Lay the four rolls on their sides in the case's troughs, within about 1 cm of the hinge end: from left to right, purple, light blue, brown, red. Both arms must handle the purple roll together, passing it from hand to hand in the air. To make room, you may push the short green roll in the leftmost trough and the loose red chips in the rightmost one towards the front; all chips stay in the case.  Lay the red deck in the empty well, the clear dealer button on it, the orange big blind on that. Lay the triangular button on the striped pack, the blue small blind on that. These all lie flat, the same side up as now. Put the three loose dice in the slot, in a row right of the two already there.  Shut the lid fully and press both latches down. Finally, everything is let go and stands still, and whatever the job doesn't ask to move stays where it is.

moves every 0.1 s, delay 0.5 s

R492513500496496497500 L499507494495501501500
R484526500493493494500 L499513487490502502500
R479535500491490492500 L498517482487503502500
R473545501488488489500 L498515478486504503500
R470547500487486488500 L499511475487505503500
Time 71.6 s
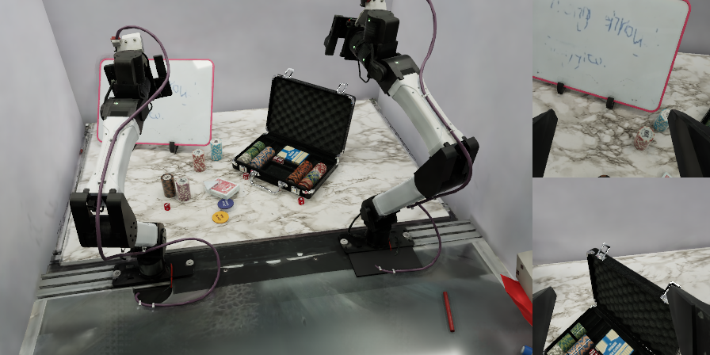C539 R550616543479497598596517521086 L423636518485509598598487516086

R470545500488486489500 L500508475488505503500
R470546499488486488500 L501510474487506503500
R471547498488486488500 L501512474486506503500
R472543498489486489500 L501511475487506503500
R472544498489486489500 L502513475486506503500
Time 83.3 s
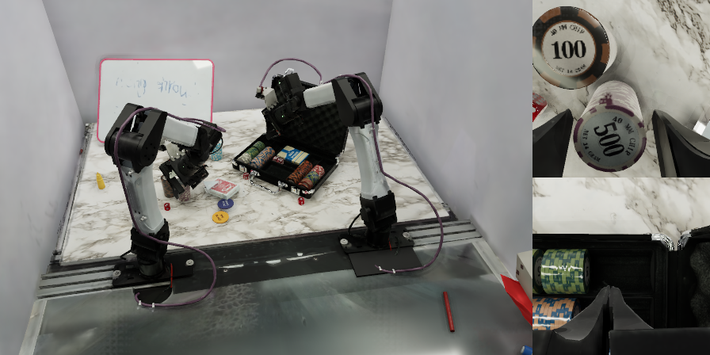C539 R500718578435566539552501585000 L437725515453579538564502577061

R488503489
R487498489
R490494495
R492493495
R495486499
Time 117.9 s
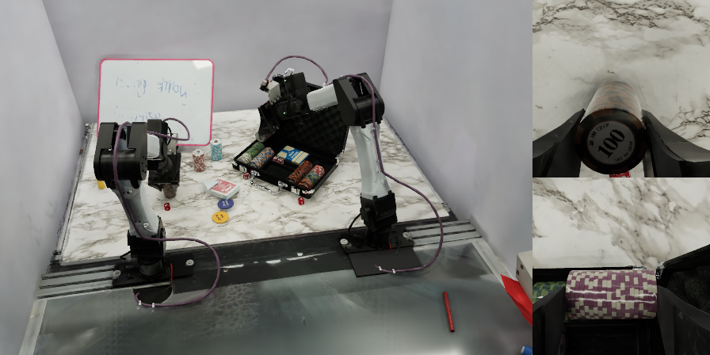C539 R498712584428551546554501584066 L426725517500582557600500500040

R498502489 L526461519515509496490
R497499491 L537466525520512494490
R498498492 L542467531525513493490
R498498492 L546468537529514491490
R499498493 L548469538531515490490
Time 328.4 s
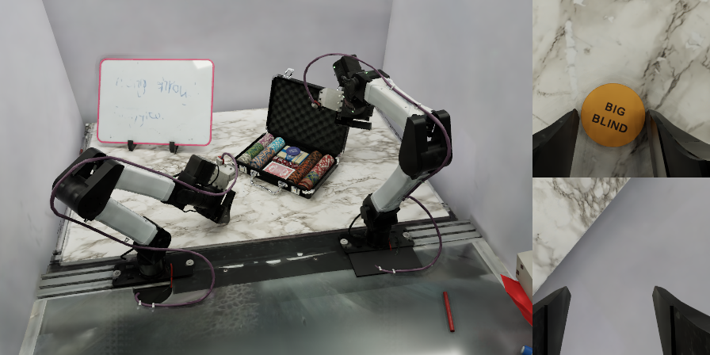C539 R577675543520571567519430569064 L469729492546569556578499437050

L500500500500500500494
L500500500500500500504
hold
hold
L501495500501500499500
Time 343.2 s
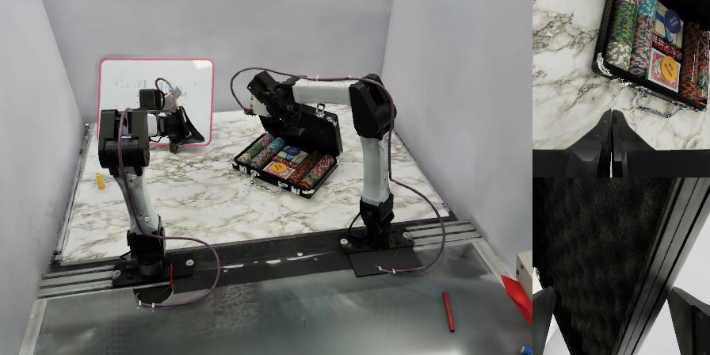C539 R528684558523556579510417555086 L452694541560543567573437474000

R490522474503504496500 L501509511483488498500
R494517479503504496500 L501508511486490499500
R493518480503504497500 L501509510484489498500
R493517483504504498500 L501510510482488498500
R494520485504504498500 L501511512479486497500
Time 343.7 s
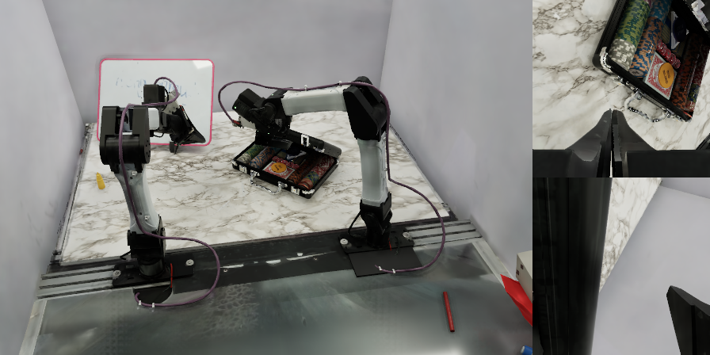C539 R519688548520553582513415552086 L453695542555553565572431495000

R495523487505503498500 L501512511478485497500
R499521490505502498500 L502513510477485497500
R502519492505502498500 L501514508476485497500
R505512495505502498500 L501511507482489499500
R505511494505501497500 L501512506482489499500
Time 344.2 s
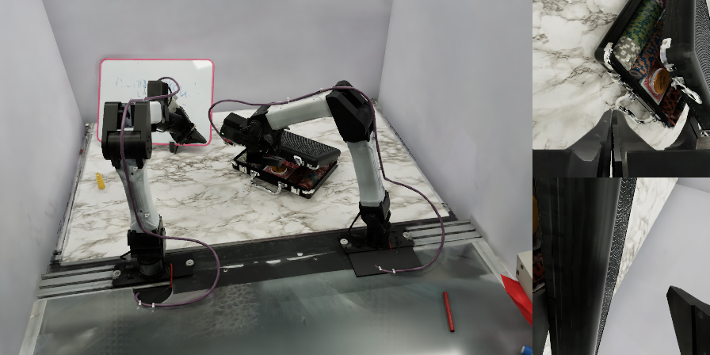C539 R513699539523554581513416553086 L453697543550562560568429517000

R505509493505501497500 L502512505482489499500
R506506494504501497500 L502510506485491499500
R505505493504501496500 L502509506490494500500
R505504493504501496500 L501507504494497501500
R505503492504500495500 L501505505497498502500
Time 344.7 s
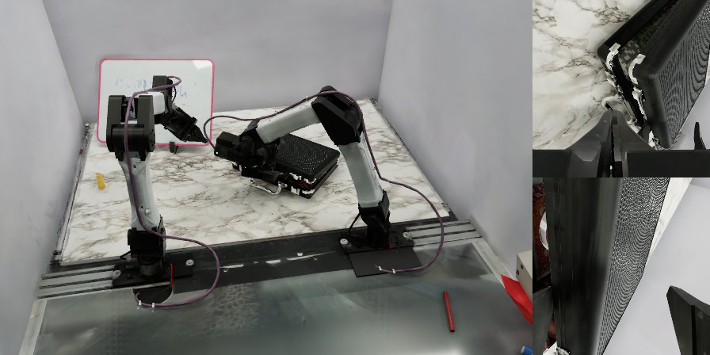C539 R510708535523554581514416552086 L453700545545573551559433545000

R505501492504500495500 L501505507499499503500
R505499492503500495500 L501504507499500503500
R505500492503501495500 L501504506
R505499492502501494500 L501503504
R505498495503501495500 L500502501
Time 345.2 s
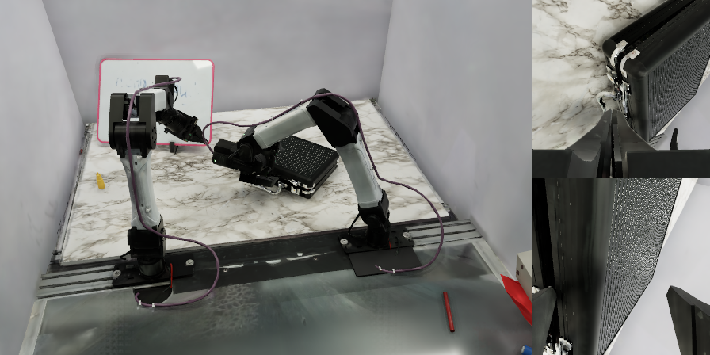C539 R509712533523554581516416551086 L453701545544578544552438558000

R505495497503501496500
R506494499503500496500
R506494500503500496500
R505494500503500496500
R505494500503500496500
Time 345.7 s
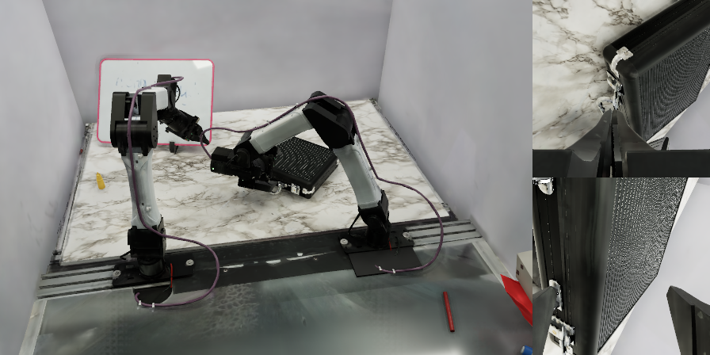C539 R508713530523553582515415551086 L453702547542580543553440560000

R505495500502500496500
R503496500502500497500
R502498501
hold
hold
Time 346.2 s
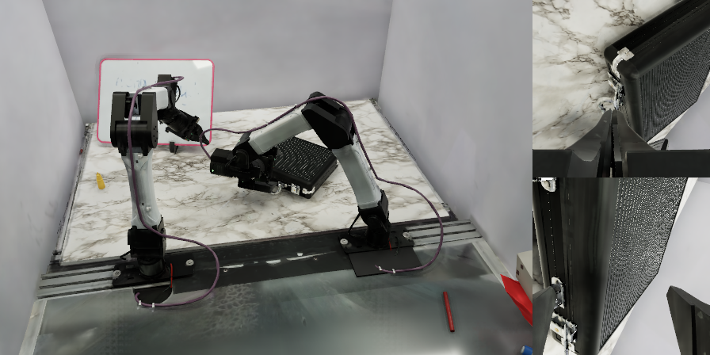C539 R508713529524552582515415550086 L453702547541580543553440560000

hold
hold
R498489496498500501494
R497478491497500501494
R501477486493501503488
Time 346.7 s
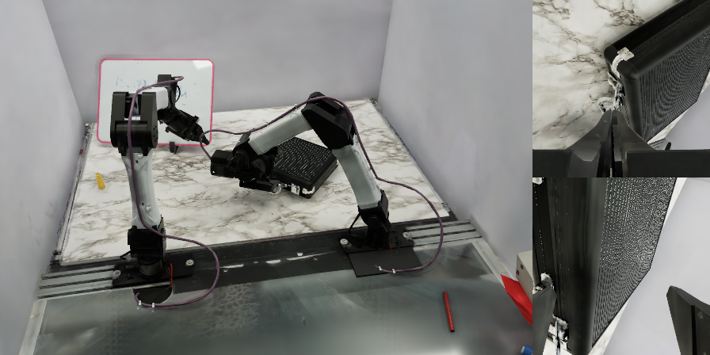C539 R509712529525550583513413548086 L453702547541580543553440560000

R508481482488502504488
R517492479483503506488 L514505496
R521497478479503508488 L528509492
R519501481480503509488 L531511491
R522508480479504508488 L534514489
R523513480478503506488 L528511492501495500500
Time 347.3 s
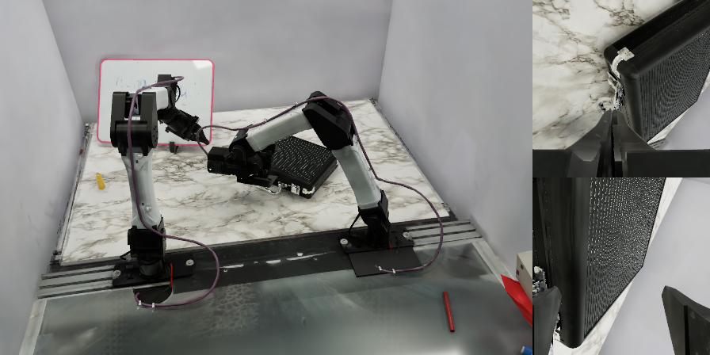C539 R507707528525550583512413549075 L453702547541580543553440560000

R523515481478503506488 L525508495502494500500
R519511485482503505488 L516503497503494499500
R515508487484502505488 L512499499503494499500
R513508488485501504488 L509498500504494499500
R514509487486500503488 L510498499503494499500
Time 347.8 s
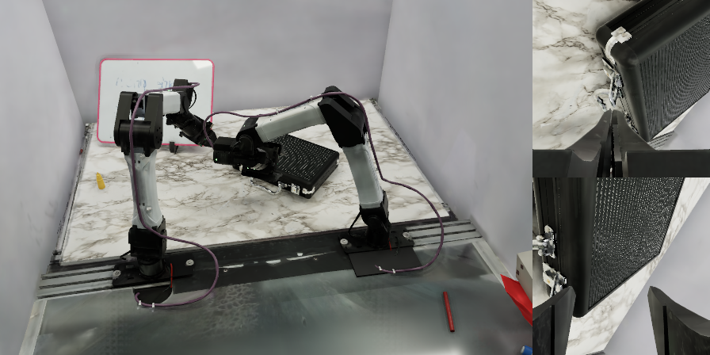C539 R511705522522564573520423561054 L465706543544581539557441557000

R513507488487500503488 L510498497503495500500
R511505489488500503488 L509497497503495499500
R510505491488500503488 L506497498503495499500
R511505491489500503488 L504497499503495499500
R512505491489500503490 L504496499503495499500
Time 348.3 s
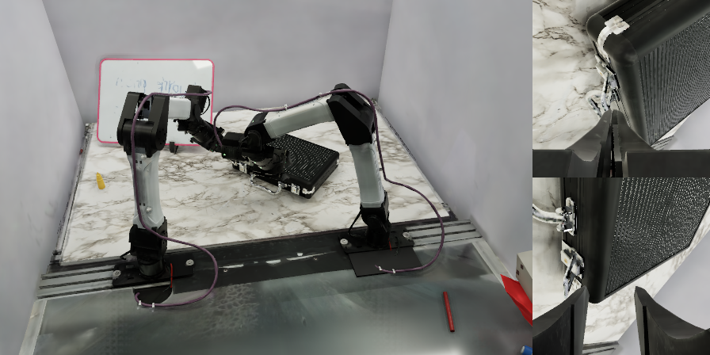C539 R516708519522575562525434571033 L473710542543581540556442559000

R511505490490500503492 L504496499503496499500
R509504492491499503494 L502496498502496499500
R508503493492499502495 L499496499502496500500
R507503494493499502500 L497496499502496500500
R506503495494499502500 L496496500502496500500
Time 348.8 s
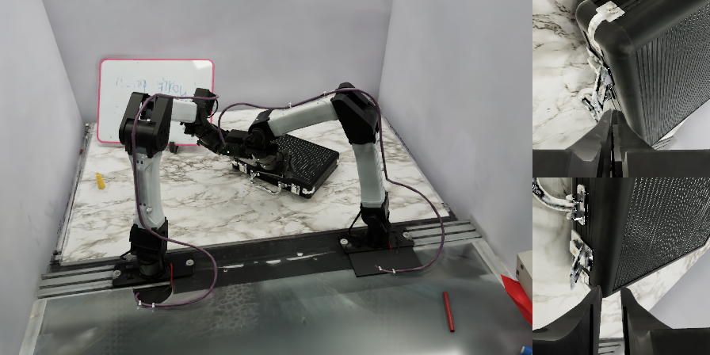C539 R518709517522580556527440575012 L477711541543581540556441559000

R506503495494499502500 L497495499502496499500
R506503495494499502500 L497495499502496499500
R504502496495500502500 L497495499502497499500
R500501497497500502500 L498493501503498499500
R498502498 L499493502
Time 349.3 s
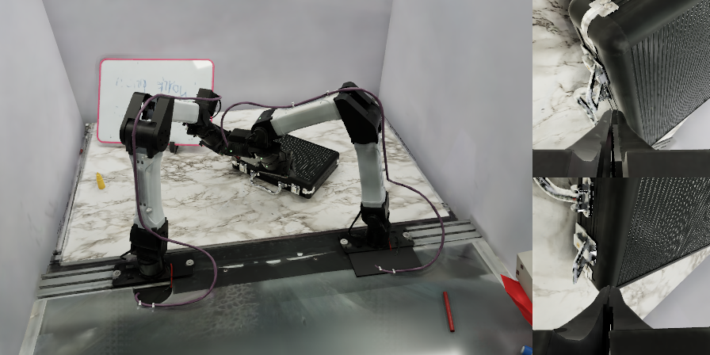C539 R520710516521582554528442577000 L479712540543581541556441558000

R498502499 L499498501
L499501500
L499503499
L499502500
L499502500
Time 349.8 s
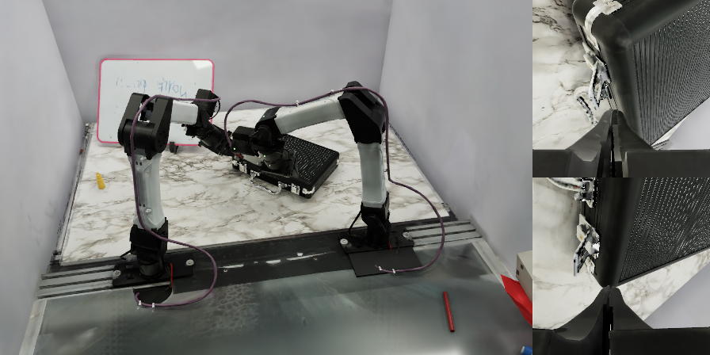C539 R521710515520584550528446580000 L478711540542580543554440559000

L499502500
L500502500
L500502499
L500502499
L500502499
L500502499
L500502499
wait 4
R501509501 L500511500
R501519501 L500520500499499501500
R501526500 L500527499
R499529499 L500531501
R495526499 L500530501
R494524499 L500528502
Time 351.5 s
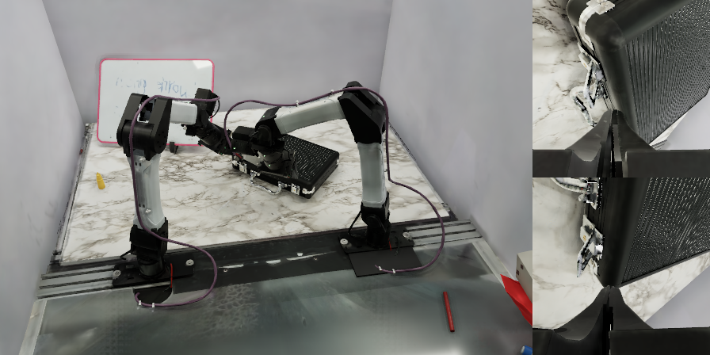C539 R521710515519585549529447580000 L478710540542579544553439559000

R495522500 L500526502
R495522499 L500524504
R496517498 L501517505
R497514500 L502514507
R500513502 L503512508
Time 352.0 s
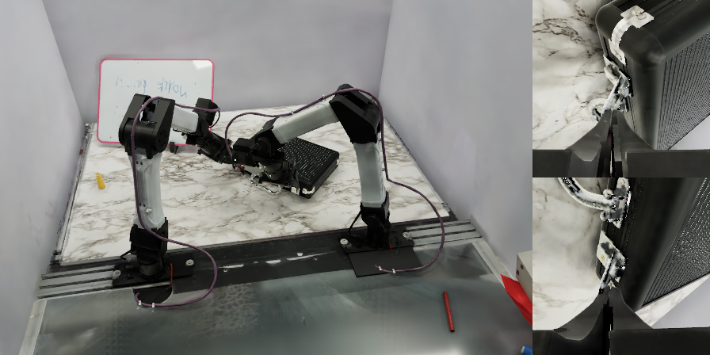C539 R522720514521585549527447580000 L478718538541580543553441560000

R500509502 L503511508
R501506504 L503510508
R502504506 L504508509
R504503506 L505506509
R504503505 L506504511
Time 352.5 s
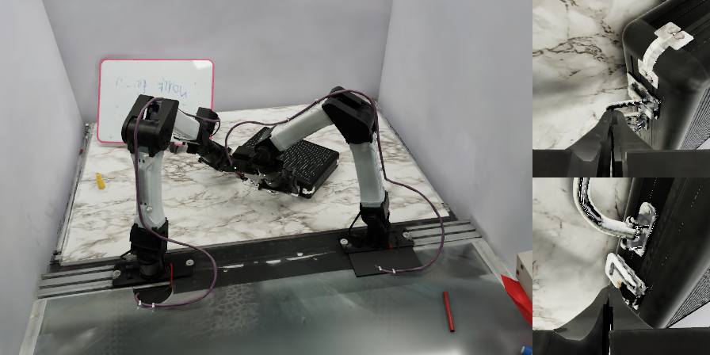C539 R522726514521584550527446580000 L478725538541580543553440560000

R504502504 L508501514
R503500504 L509497516
R503500504 L509495515503500499500
R503500504 L507495512
R503500504 L506496509
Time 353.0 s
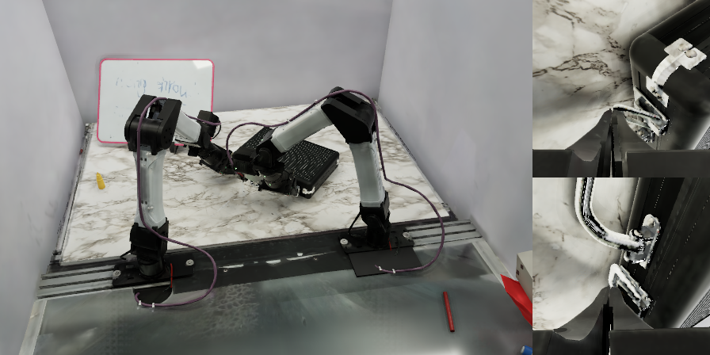C539 R521728515519585550529447580000 L478728539541581542553441561000

R503499503 L505497509
R503499503 L505497509
R503498503 L505497508
R503498503 L503497506
R503497503 L502498504
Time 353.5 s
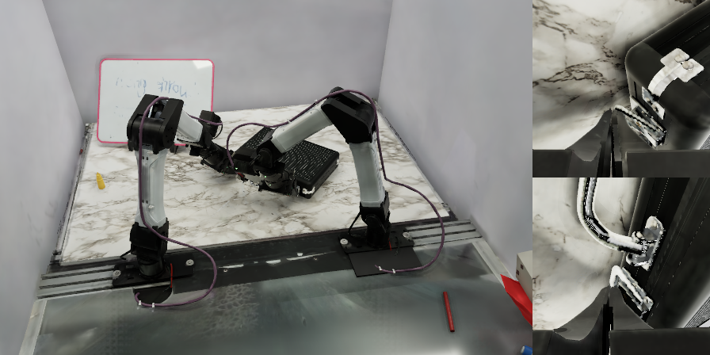C539 R521728515519585549529447580000 L479729540541581542554441561000

R503497503 L501498503
R502497503 L501498503
R502497503 L501498502
R502497503 L501497502
R502497503 L501497502
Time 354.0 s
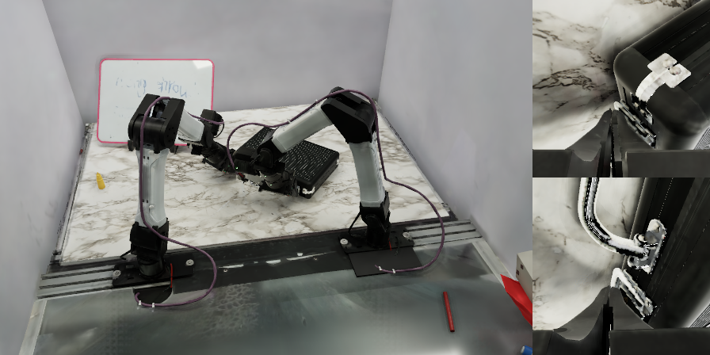C539 R522729515519586548529448581000 L480729542541580543553440560000

R502497503 L501497502
R502497503 L501497502
R502497503 L501498502
R502497503 L501498502
R502497503 L501498502
R502497503 L501498502
R502497503 L501498502
R502497503 L500498502
R502497503 L500498502
R502497503 L500498502
R502497503 L500498502
R502497503 L500498502
R499490498 L496491496
R496483493 L493485490
R494471490 L490473486
R491459488 L488461482
R490446488 L489447481
R491440486 L488444479
R494453485 L489465478495501501500
R498470485 L488489476491501502500
R501486485 L489510474488501503500
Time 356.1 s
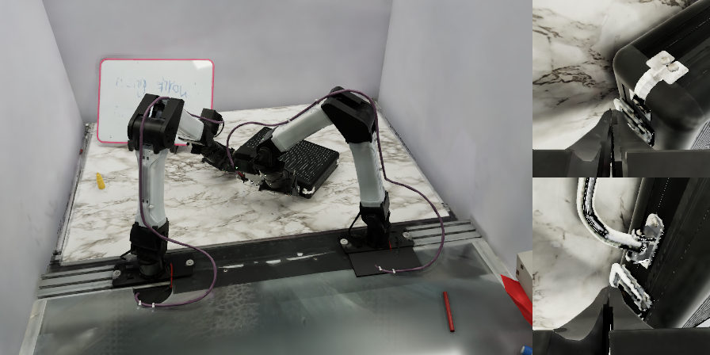C539 R522727515520585548528448581000 L479726542540580544553440560000

R499493486 L489518474488501503500
R495493488498501503500 L491515477490501503500
R493494490499501504500 L491513479491501502500
R494495494499501504500 L492512481492501502500
R496497496499501504500 L493510483493501502500
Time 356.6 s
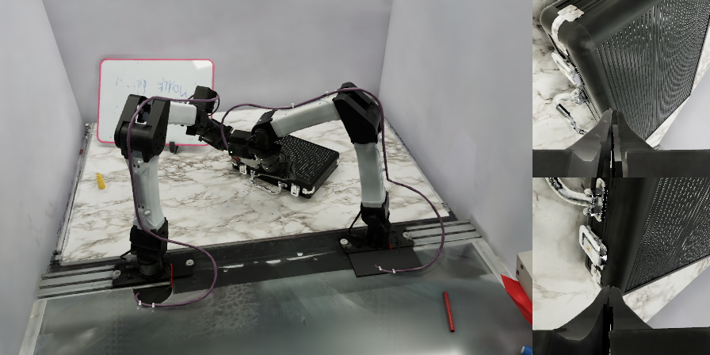C539 R520712515521584551527445579000 L479706543542574552551433554000

R498499497498500502500 L496508487495501501500
R498501498 L499503492
R498502498 L500500497
R498502499
R499502500 L501499502
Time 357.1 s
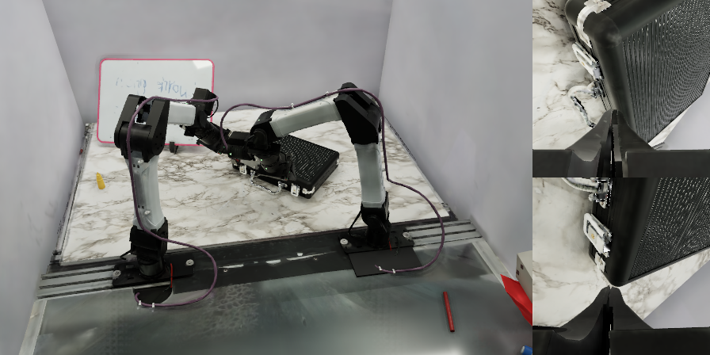C539 R519710512521583551528445579000 L477709539541578547552438558000

hold
hold
hold
hold
hold
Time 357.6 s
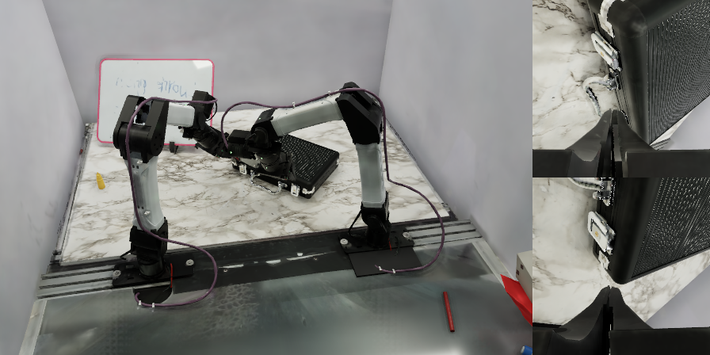C539 R519710512520585549529447579000 L477710536541580543553440560000

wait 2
R499492497500500499540 L498491498501500500540
R496483494500500500540 L496482495501500500540
R494475491500500500540 L494474492500500500540
R495473489500501499540 L492468489500500500540
R500482490500502498540 L494474492500500500540
R504491493500503498529 L497481496500501500529
R507500496499503497508 L499489499500501500508
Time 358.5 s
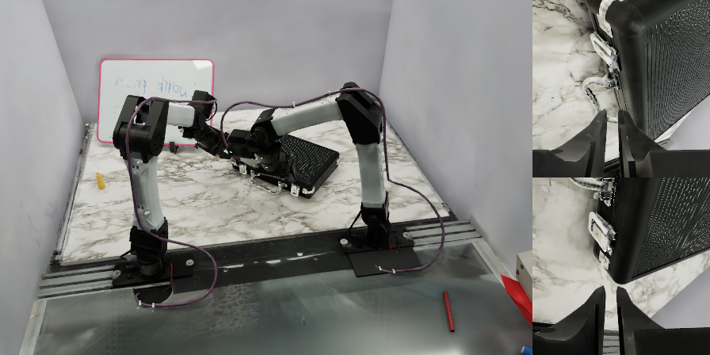C539 R519709512519585549529447580023 L477710536541580544553440560023

R506502498500503498500 L500493500
R504502498 L500493501
R503502499 L500493502
R502502499 L500493502
R502502499 L500495502
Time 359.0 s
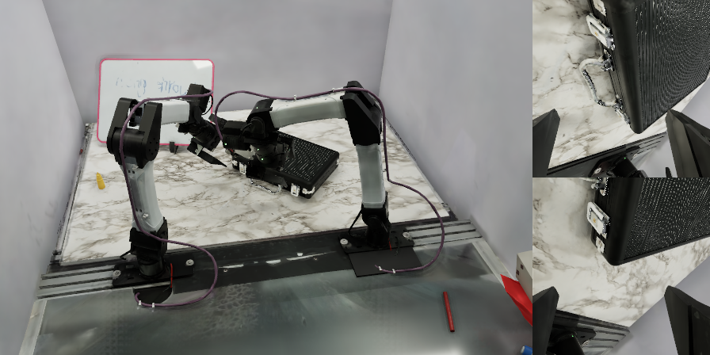C539 R515701509517585550528447580083 L475703533541580544553440559083

R501502500
R501502500
hold
hold
hold
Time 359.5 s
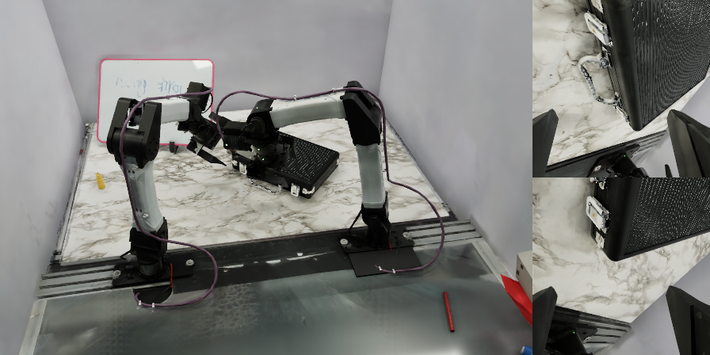C539 R516701509518585550529447580085 L475702534541580544553440559085

hold
hold
hold
hold
hold
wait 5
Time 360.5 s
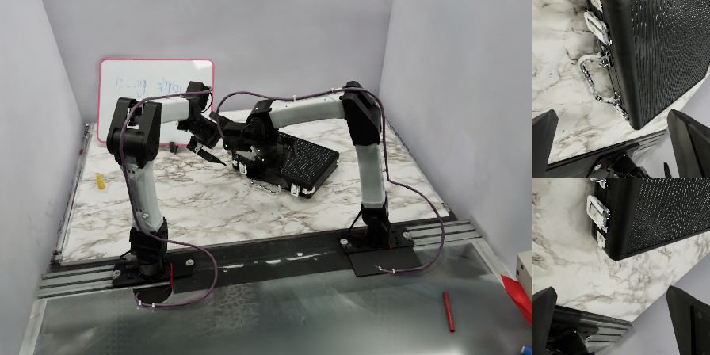C539 R517701509519585550530447579085 L475701534541580544553440559085

hold
hold
hold
hold
hold
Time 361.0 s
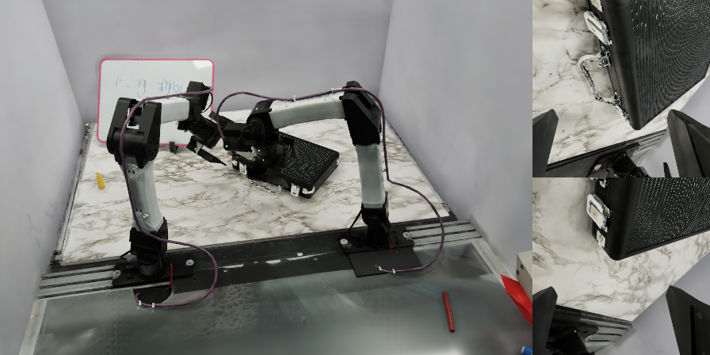C539 R517701509519585550530447579085 L475701534541580544553440559085

done
